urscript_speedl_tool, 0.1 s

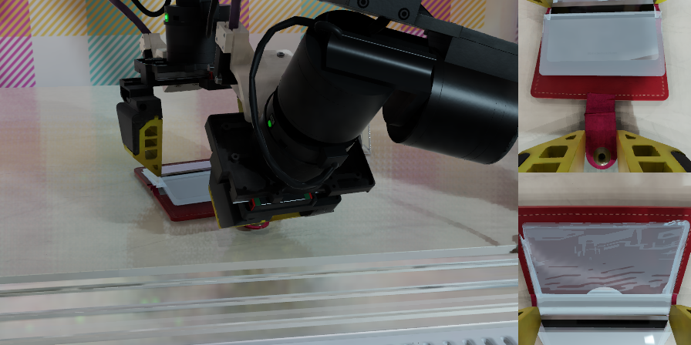R -49 171 597, 2 100 -2, 92 -1 40, 84. L -3 182 489, -28 71 65, 92 1 39, 20. Camera 197, 0 30 95, 100 0 0

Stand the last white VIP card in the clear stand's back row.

speedl(in_tool([0.000, 0.000, 0.000, 0.00, 0.00, 0.00]), a=5) # right
rq_move(37) # right
speedl(in_tool([0.004, -0.001, -0.005, 0.00, 0.00, 0.00]), a=5) # left
rq_move(255) # left
